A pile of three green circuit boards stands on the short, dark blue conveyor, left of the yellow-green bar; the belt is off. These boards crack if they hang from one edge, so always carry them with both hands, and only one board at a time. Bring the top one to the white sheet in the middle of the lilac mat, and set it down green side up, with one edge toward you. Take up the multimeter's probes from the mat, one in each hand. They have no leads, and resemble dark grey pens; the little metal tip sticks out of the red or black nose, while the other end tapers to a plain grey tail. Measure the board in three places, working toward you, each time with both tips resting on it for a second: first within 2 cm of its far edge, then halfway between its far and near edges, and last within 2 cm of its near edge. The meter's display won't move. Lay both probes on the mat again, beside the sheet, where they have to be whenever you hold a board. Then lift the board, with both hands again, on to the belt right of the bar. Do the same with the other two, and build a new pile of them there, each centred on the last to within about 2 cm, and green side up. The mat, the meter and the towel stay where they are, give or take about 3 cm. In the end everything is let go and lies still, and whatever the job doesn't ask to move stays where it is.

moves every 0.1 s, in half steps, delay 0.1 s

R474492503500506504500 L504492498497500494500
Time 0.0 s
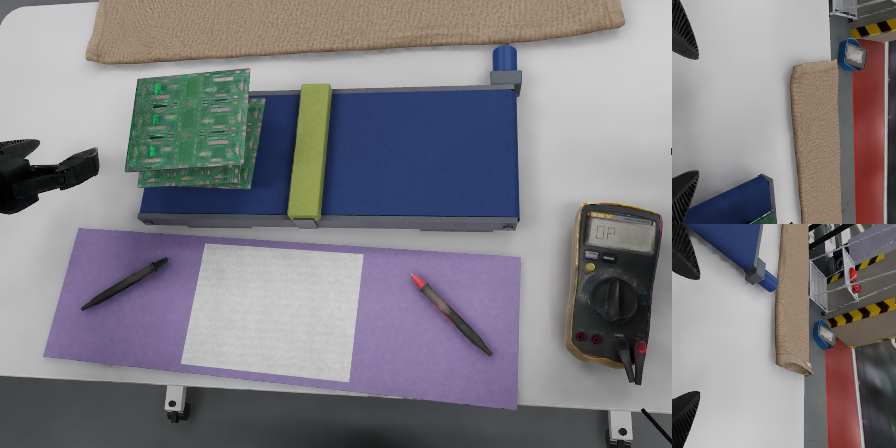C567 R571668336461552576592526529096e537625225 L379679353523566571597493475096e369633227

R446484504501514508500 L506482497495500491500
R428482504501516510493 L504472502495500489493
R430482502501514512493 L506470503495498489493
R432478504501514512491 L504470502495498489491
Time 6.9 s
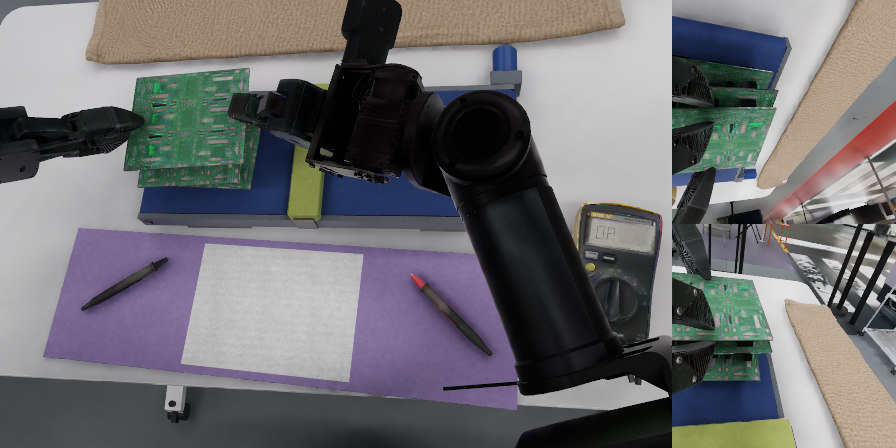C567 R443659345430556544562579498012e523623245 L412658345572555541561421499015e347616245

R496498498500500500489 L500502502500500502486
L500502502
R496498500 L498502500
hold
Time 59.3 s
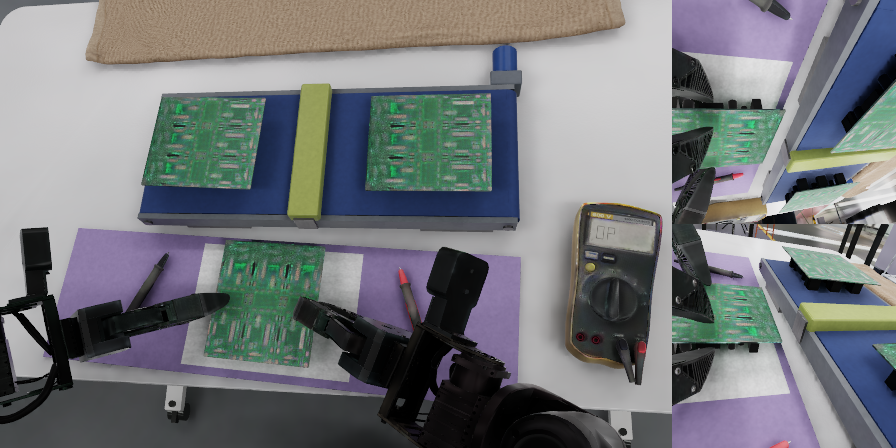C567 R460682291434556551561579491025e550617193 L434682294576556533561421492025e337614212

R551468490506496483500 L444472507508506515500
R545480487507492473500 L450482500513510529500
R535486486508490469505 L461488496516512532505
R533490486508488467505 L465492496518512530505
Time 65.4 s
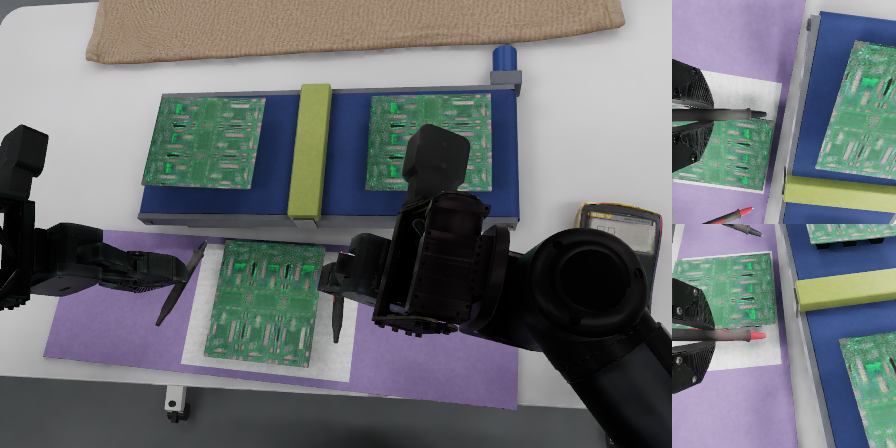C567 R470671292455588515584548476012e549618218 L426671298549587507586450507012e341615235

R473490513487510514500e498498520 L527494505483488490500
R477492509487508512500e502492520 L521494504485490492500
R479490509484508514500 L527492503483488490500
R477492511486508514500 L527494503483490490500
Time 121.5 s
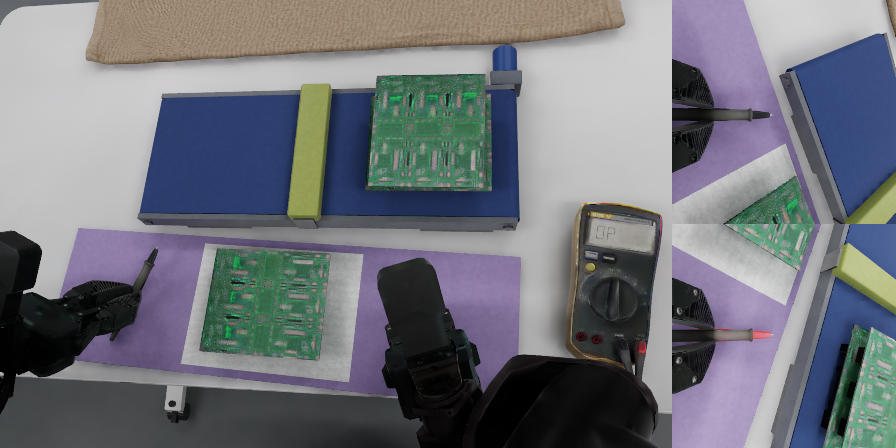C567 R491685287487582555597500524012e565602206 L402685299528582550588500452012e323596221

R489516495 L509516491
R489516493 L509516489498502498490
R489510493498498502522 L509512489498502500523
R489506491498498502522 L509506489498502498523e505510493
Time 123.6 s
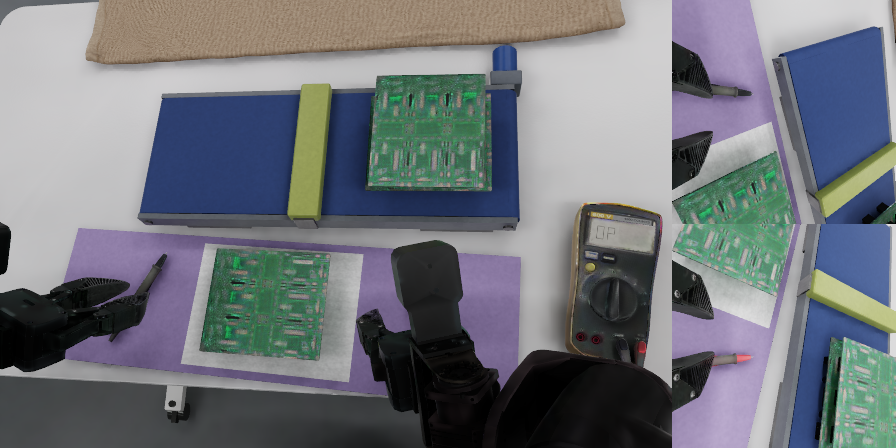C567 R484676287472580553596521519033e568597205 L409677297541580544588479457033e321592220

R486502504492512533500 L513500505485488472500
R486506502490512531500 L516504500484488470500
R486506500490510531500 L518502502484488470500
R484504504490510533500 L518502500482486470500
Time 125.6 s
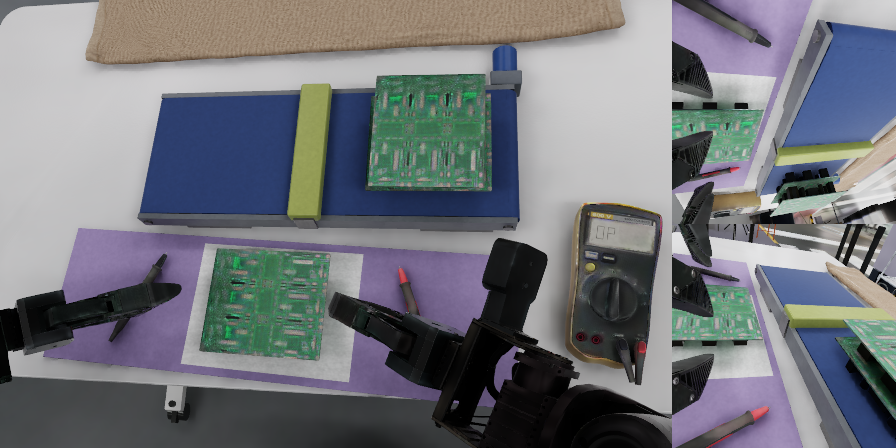C567 R472675290434556550561579492037e565601199 L422675296576556534561421493033e327602214

hold
R484512502500500500490 L516512498500500500494
R470522505500500500490 L530522497500500500494
R464522504500500502492 L534522494500500500495
R476516503 L522514497
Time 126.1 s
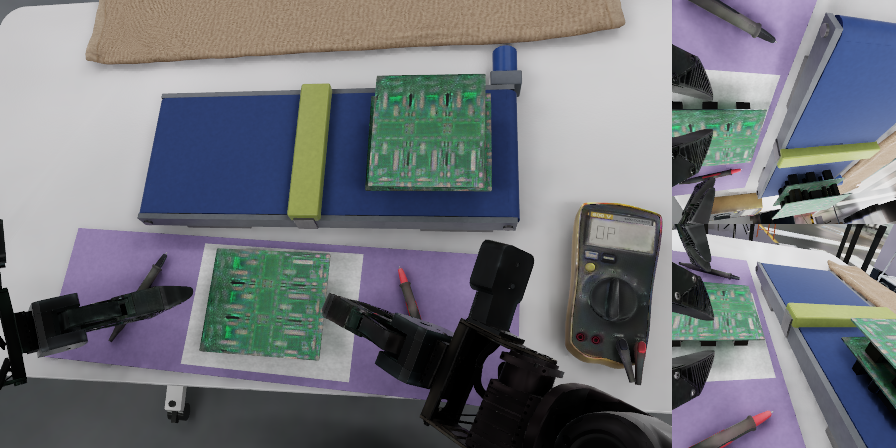C567 R468678291434556550561579492030e563604199 L425678295576556533561421493029e329605214

R482514500 L518512500
R484514502 L514514502
R484512502 L514512500
R486510502 L512510501
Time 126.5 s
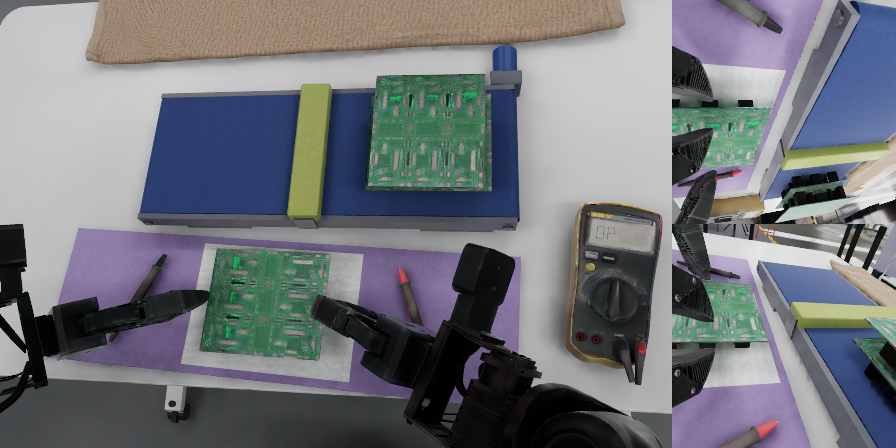C567 R465680291434556551561579493028e560608199 L429680295576556533561421493028e331608214

R486510500 L512510499
R486510500 L510510501
R488512499 L510510501
R492508501 L506506501
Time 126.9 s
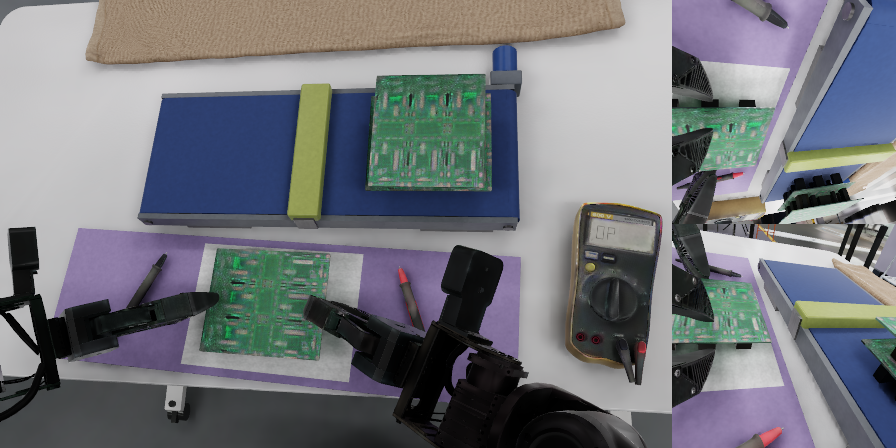C567 R462682291434556551561579492028e558611200 L431682295576556533561421493028e333610214

R496504500500500500472 L502504500500498500472
R498500500500500500472 L500502502500498502472
R500500498500498500481 L500502500500500502481
R498500498500498500488 L500502498500500500487
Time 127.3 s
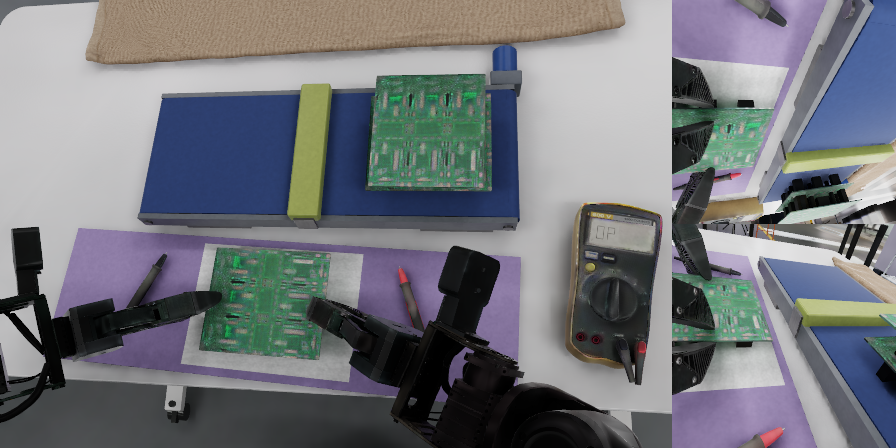C567 R462683292434556551561579492013e557611200 L432682295576556534561421493014e334611214

R498498498500500500488 L500502496500500500486
R498498498500500500488 L500502498500500500486
hold
hold
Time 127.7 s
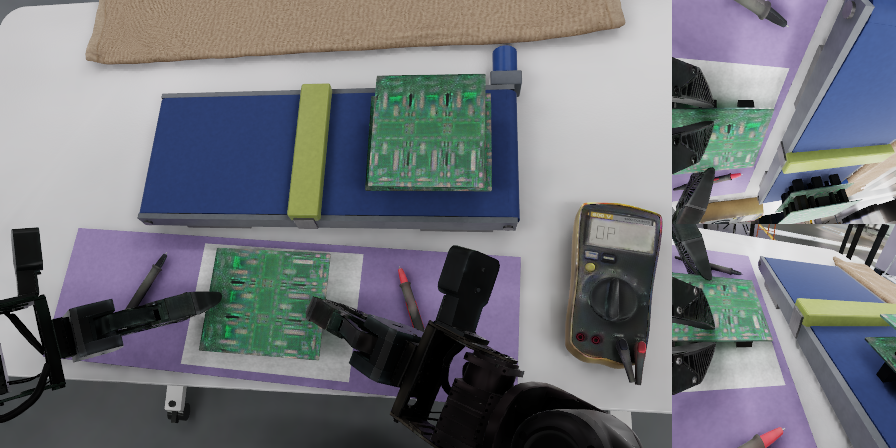C567 R462683292434556550561579492013e557611200 L432683295576555534561421493014e333611214

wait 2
R500484500 L502486498
R500468500 L502470498
R510442501 L512444501
R520426502 L522428501
R529412503 L530414502
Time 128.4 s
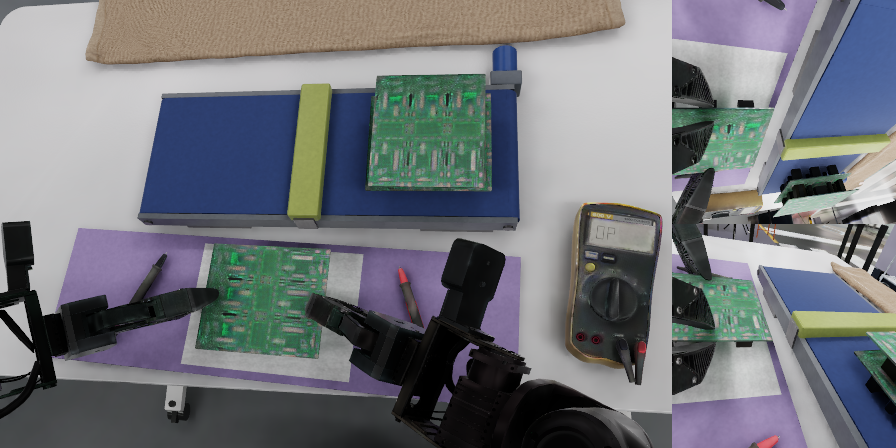C567 R464676291434556550561579492013e561607200 L433675295576556534561421494014e332609214

R530408502 L532410502
R533406504 L535406504
R535406504 L537406506
R521440504 L523442503
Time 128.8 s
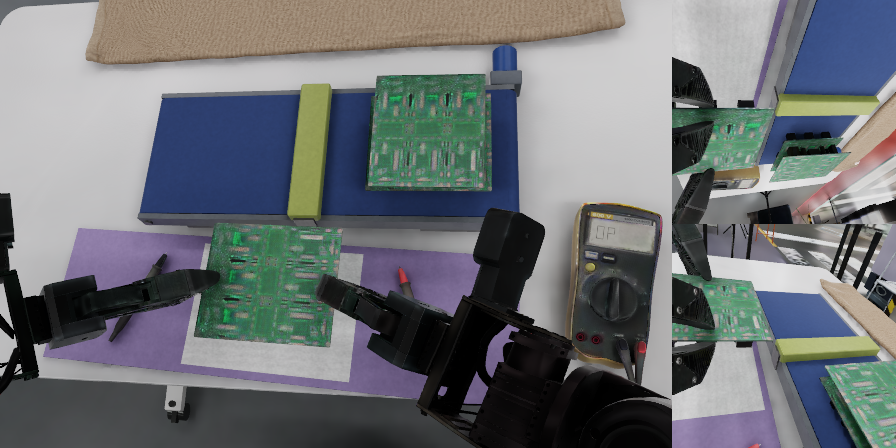C567 R470658291434556550561579491013e569594201 L440658295576556534561421494014e331608215

R504478502e506488497 L508478503
Re495508493 Le506508497
hold
hold
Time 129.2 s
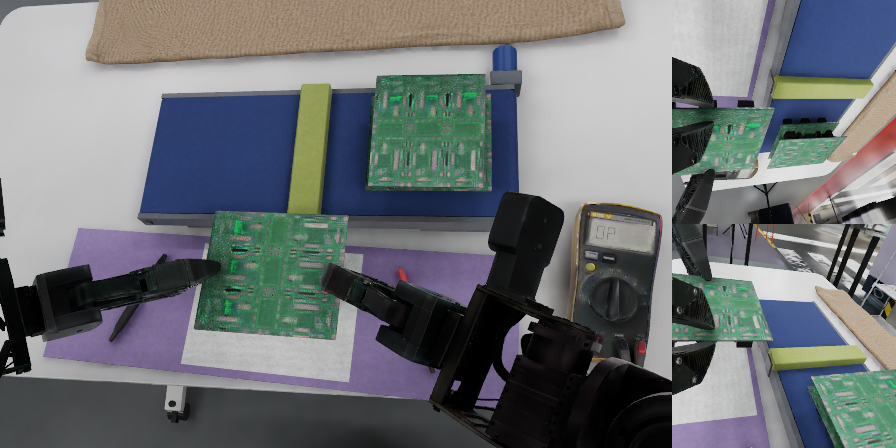C567 R472653292434556551561579492013e572588201 L442653295575556534561421493014e331609217

hold
hold
R522498516 L524498515
R546498533 L548498533
R558496546 L561496543
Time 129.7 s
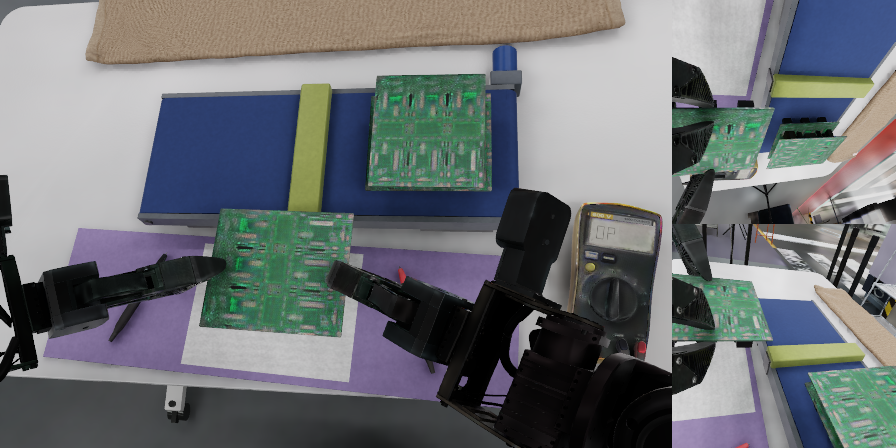C567 R475654293434556550561579492013e573587202 L445653297575556534562422493014e334611218

R558496548 L562494545
R558494548 L560494545
R558494550502498500490 L560494547
R554494552 L558494550
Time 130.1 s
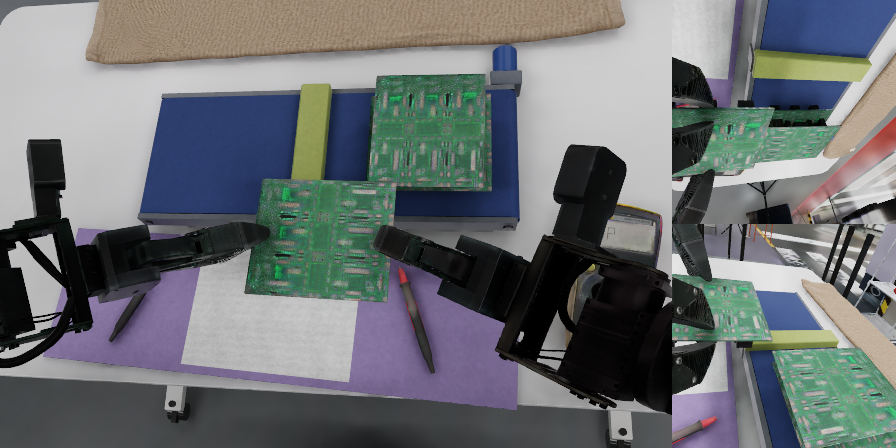C567 R486654302434556550561579492013e574583205 L456654305575556534561421493015e345620228

R553494556 L556494552500498500490
R551494556 L553494554
R549494559 L551494554
R545494561 L547494559
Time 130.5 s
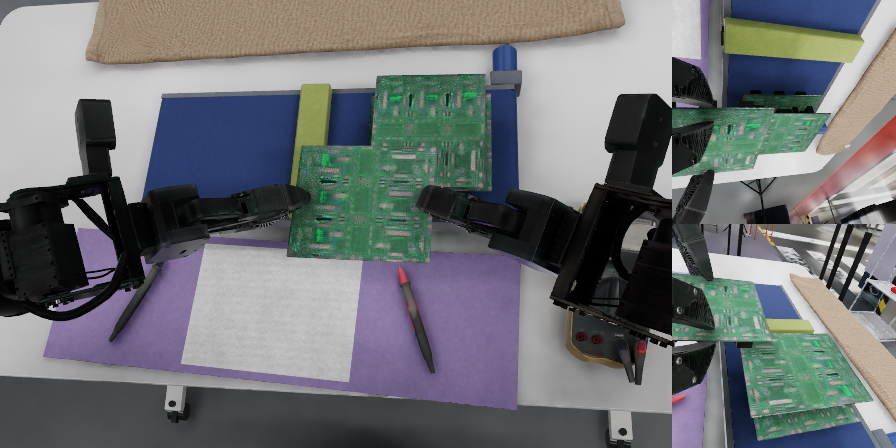C567 R497654311434557549562578493013e573586210 L467654315575557534562422494015e356625238

R544494563502500500490 L545494561
R542492568 L544494563
R540492568 L542492564e554498548
R538492564 L539494560502498500490e552494544
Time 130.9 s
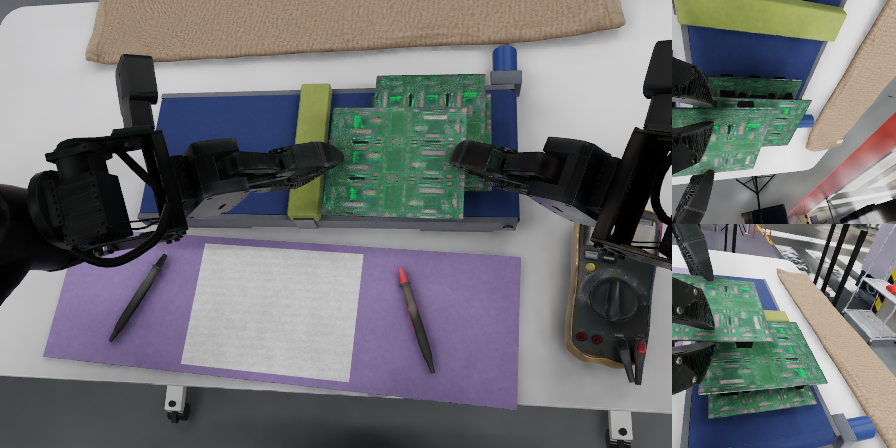C567 R506654323434557549562578493013e570592217 L476654326575556534562422494015e365625248

R533492559500500502490 L535494554
R523492546 L525494541
R516500536 L518502534
R513508529 L515510526
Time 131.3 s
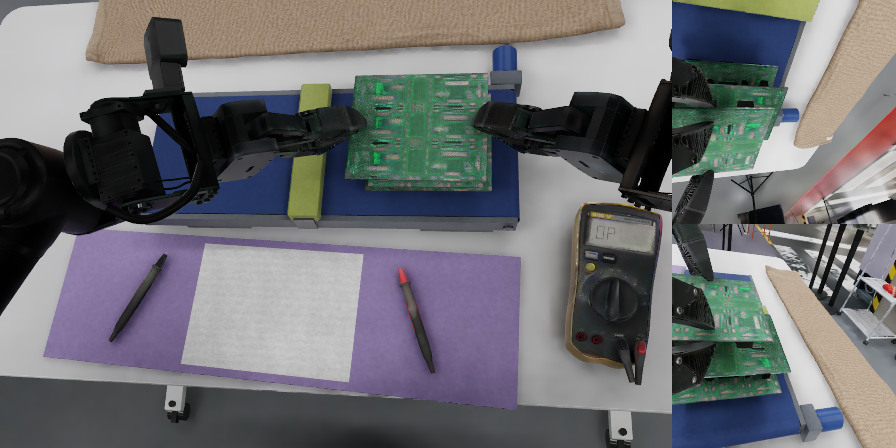C567 R512654332433557548562578493013e567595226 L482654335575556535562422494015e373624255

R511510525 L512512521
R511506521 L510508519
R508504517 L510506515
R506502513 L507502511e496488515
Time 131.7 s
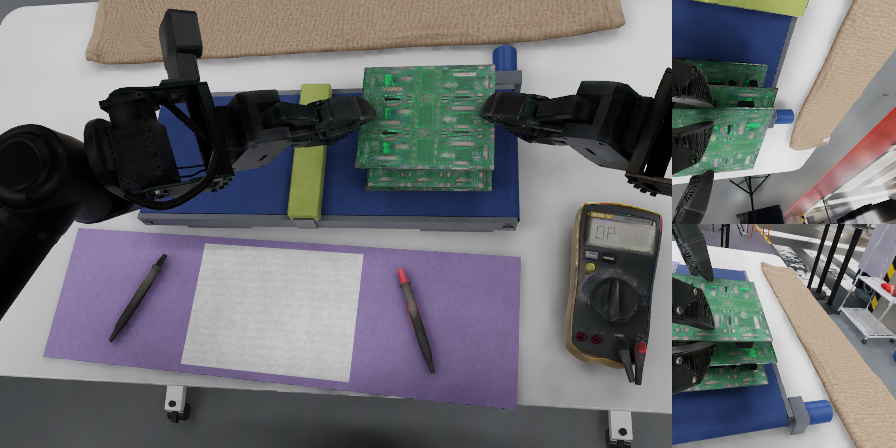C567 R514656336433557548562578493013e565596230 L484656339575556535562422494015e376623258

R501504508 L503506506e489490511
R499508506 L500510502
R498512502 L500514500
R498510502 L500510500
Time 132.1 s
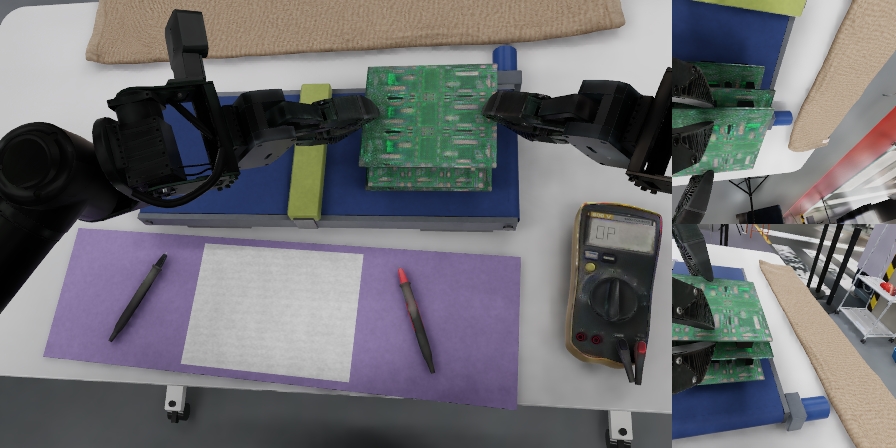C567 R515658337433556549562578494013e564597231 L484658340575556536562422494015e375621259

R498504502500500502514 L500504500500500500514
R498502502500500502514 L500502500500500500512
R500500502500500500512 L500502500500498498510
R504502504500500498505
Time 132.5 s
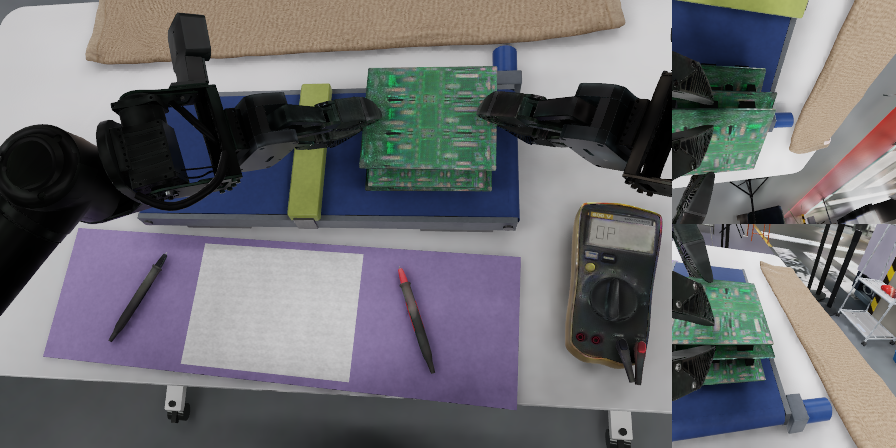C567 R514659337432556548561579494022e563597232 L485659340575556536562422494023e375622259

R504502504 Le495496505
R504502502 L500496504e495494507
L498498504
L500496502
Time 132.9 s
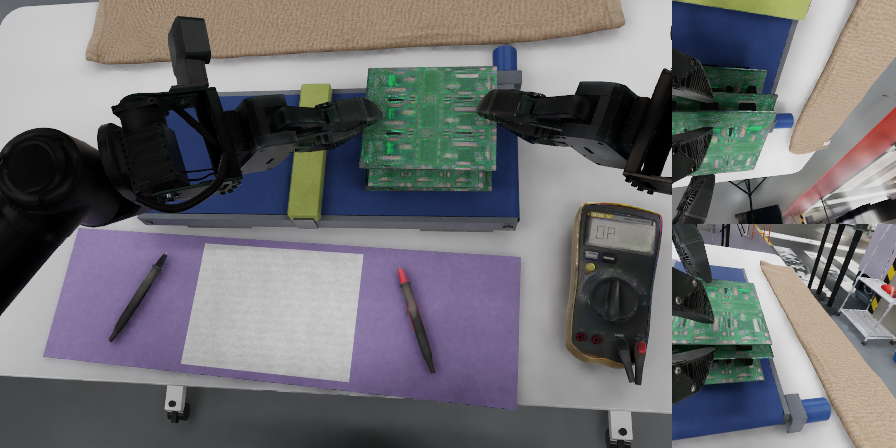C567 R514659337433556548561579494025e563597232 L484659340575556536561421494025e375621259

hold
hold
hold
hold
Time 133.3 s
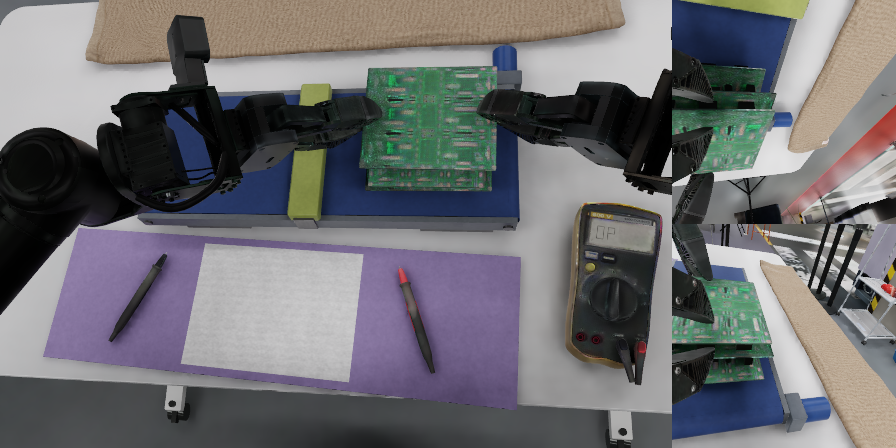C567 R514659337433556548561579494025e564597232 L485659340575556536561421494025e374621259

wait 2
R524480497 L476480503
R548460494 L452460504
R566426492502502500523 L434432502500500502523
R565406484502502500523 L434416490500500502523
R564400478502500500539 L438404485502500500539
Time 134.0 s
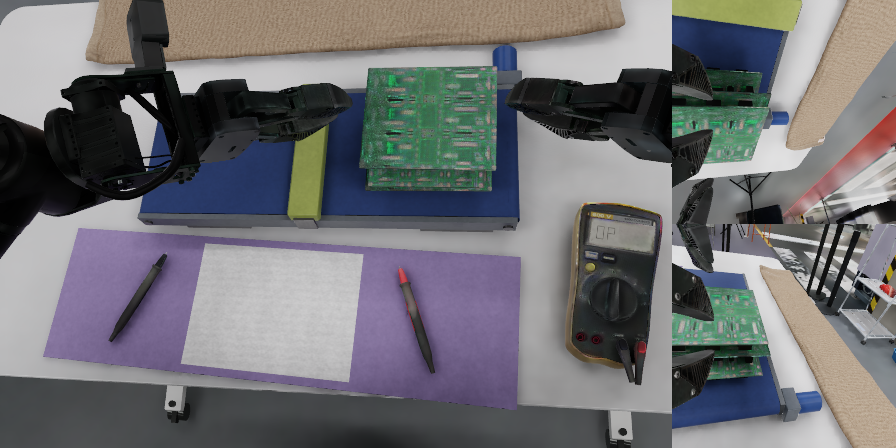C567 R523650334432556548561579493035e567591230 L475649339575556535562421495036e367619259

R560400477502500500529 L439406481502500500528
R537438488502502498519 L463444490502500500518
R516478498502502498507 L488484497502500500507
R496498498 L500504498e507508495
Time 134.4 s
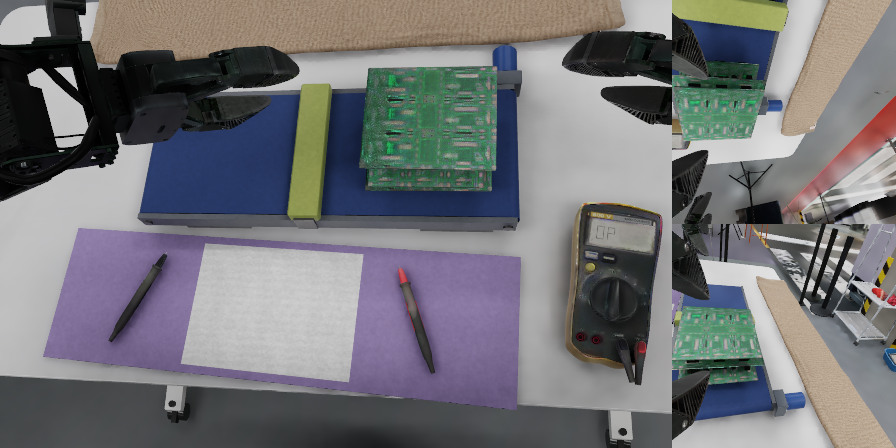C567 R532635331433556549561579493068e572583227 L466634337575556536561421494068e359616258

L500504498
hold
L498504500
hold
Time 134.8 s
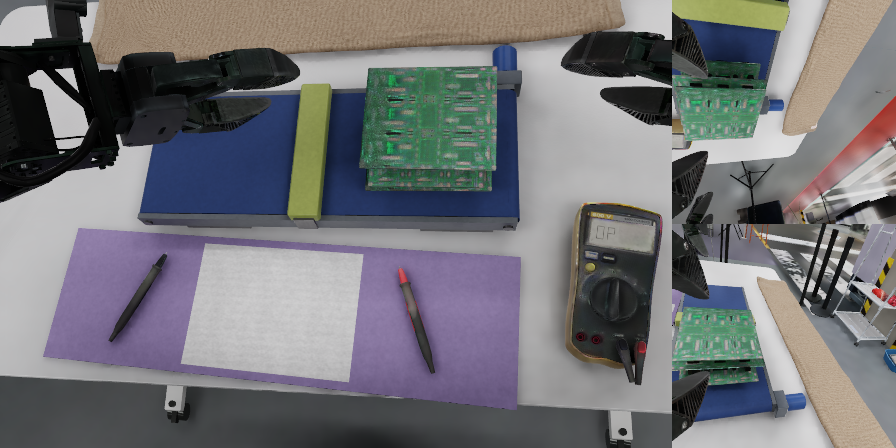C567 R532635331433556549561579493069e572583226 L466634336575556536561421494069e360617257

hold
hold
hold
hold
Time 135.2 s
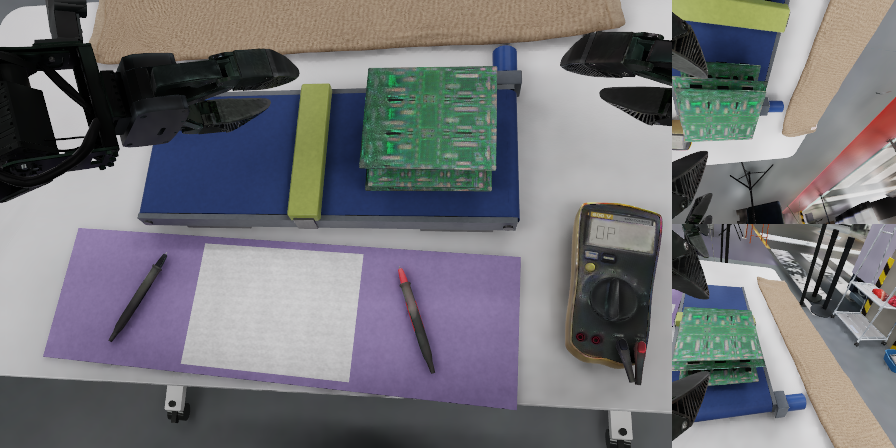C567 R532635331433556549561579493069e572583226 L466635336575556536562421494069e360617257

hold
hold
hold
hold
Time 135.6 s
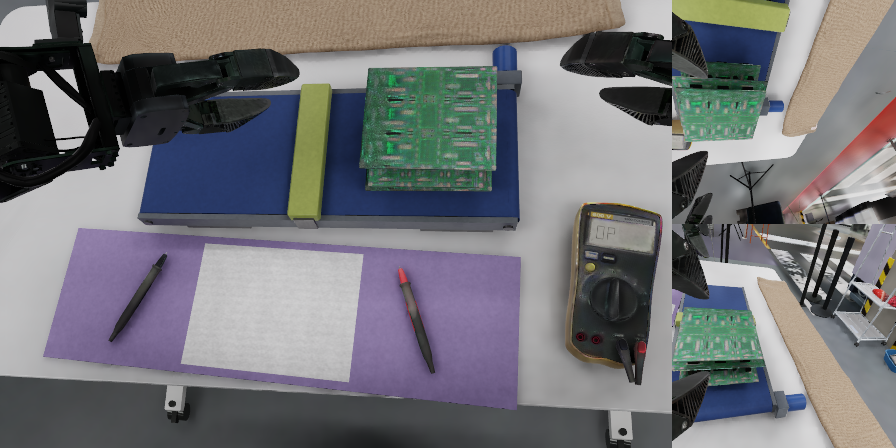C567 R532635331433556549561579493069e572583226 L466635336575556536562421494069e360617257

hold
hold
hold
hold
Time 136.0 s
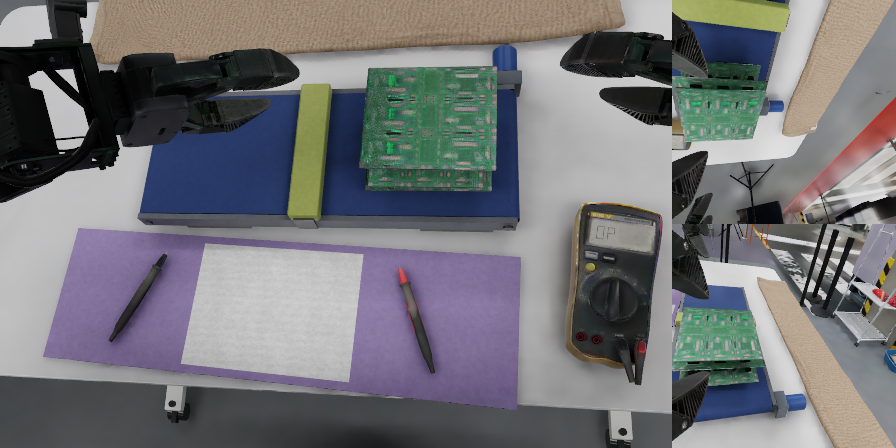C567 R532635331433556549561579493069e572583226 L466635336575556536562421494069e360617257

hold
hold
hold
hold
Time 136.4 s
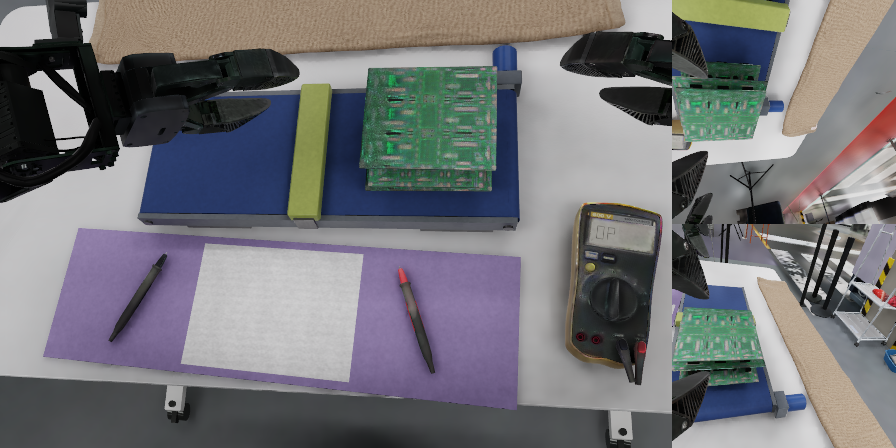C567 R532635331433556549561579493069e572583226 L466635336575556536562421494069e360617257

done
